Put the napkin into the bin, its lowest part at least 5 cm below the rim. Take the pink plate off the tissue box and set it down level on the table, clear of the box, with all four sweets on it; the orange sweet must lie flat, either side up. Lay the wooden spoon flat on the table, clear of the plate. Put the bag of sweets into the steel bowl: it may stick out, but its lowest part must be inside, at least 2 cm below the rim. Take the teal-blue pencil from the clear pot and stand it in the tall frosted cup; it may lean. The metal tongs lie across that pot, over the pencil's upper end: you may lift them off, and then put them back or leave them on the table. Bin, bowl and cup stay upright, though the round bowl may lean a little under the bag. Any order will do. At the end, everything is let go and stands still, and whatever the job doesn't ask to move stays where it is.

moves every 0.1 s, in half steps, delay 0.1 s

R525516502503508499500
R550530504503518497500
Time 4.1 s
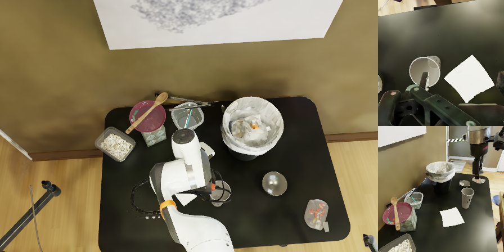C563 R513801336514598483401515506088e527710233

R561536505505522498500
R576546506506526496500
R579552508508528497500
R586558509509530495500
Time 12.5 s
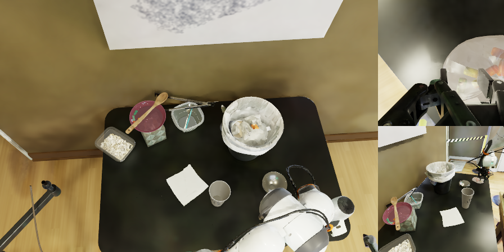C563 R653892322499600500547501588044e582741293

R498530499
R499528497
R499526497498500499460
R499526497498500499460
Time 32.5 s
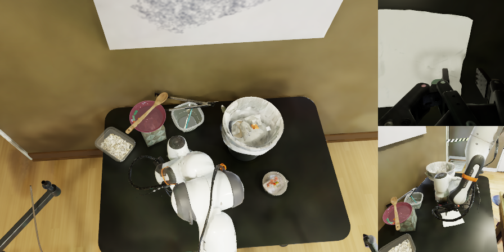C563 R492887384500600499439501579040e519735312

hold
hold
hold
hold
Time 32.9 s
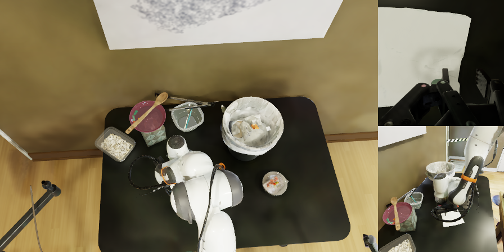C563 R492888384500600499439501579040e518736313

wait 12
R501508498
R499520497
R499532497
R499542497
R498546499
R499546502500502500500
R498544506
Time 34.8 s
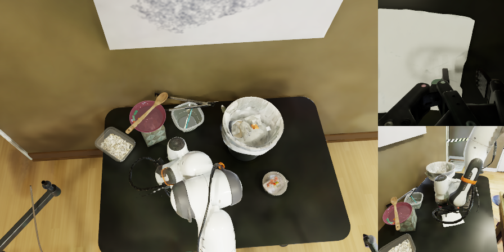C563 R491891383500600499439501579040e518738314

R499544508
R497540512
R497534512
R497530512
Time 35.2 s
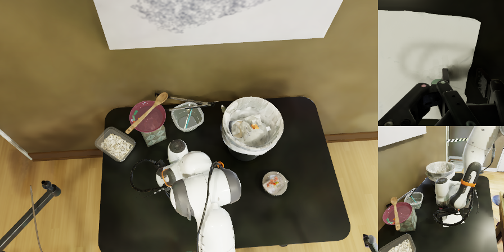C563 R492895383499600499440501580040e518740316

R497524512502500501460
R497526512500500500460
R497526512500500500464
R498530506500500500474
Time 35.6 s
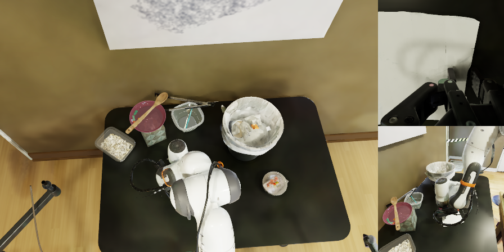C563 R491895384499600500440500580021e518741316

R499530502498500499485
R501530498498500499492
R500530500498500499491
R500530500498500499492
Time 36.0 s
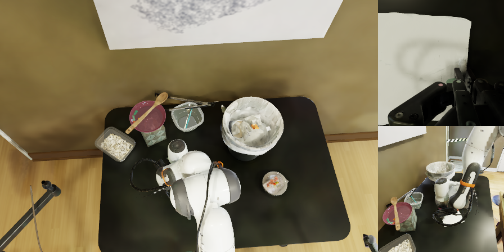C563 R491895384499600500440499580009e518741316

R500528500
R500528500
R500500500500500500492
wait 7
R500466500
R500430500
R504384500500498500491
R511344494
R524322489496496500492
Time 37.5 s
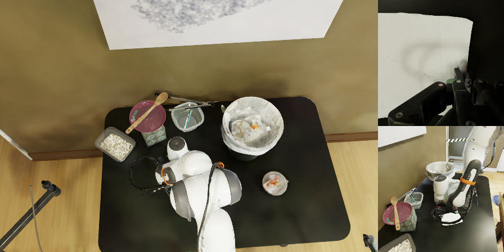C563 R491889387499600502440498580009e518737313

R524360480496496500492
R532364477496496500492
R543370477493494501492
R551360483493494501491
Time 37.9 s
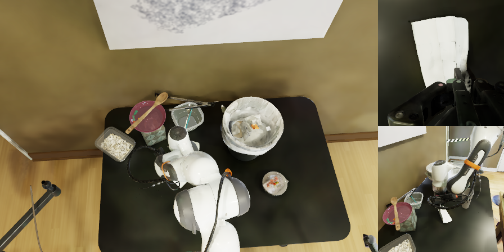C563 R494868390500600503439497579009e522726303

R558346492495494502492
R560338497495494502491
R556336502495494502492
R551336507494494504492
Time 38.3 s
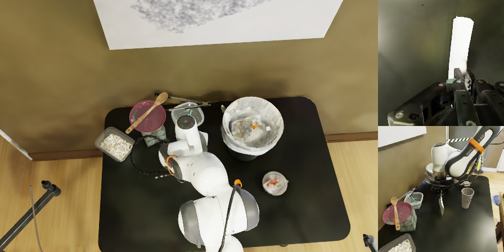C563 R504847391501600503438498579009e525718292

R547340512494492504492
R548344516496492505492
R547346522496492505492
R546346524496492505492
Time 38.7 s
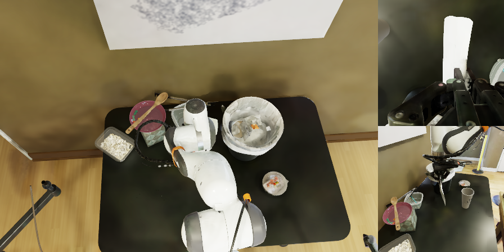C563 R513824395502600503437499578009e528714283

R544348530495492507492
R540348533495492507492
R542352538495492507492
R547354542493492506492
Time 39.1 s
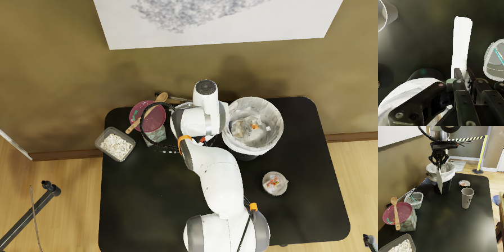C563 R521802400503600503436499577009e529713280

R563370551493492506492
R578388562495490507492
R583430564495490507492
R582464562492490508492
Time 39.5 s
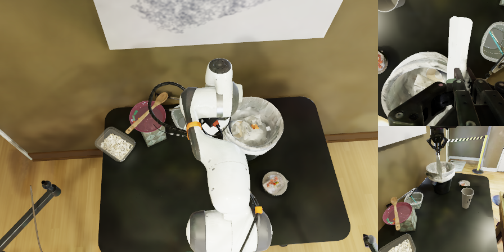C563 R535780407503600504435499576009e532715284

R578488557492490508492
R550496546492492508492
R547506542494492508492
R551512539497490507492
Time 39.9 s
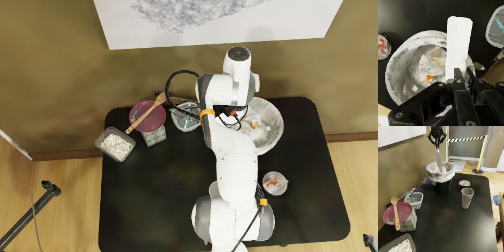C563 R547779413503600502435500576009e535718292

R560518537497490507492
R551514528497490507492
R551522528496492509492
R551530528496492509492
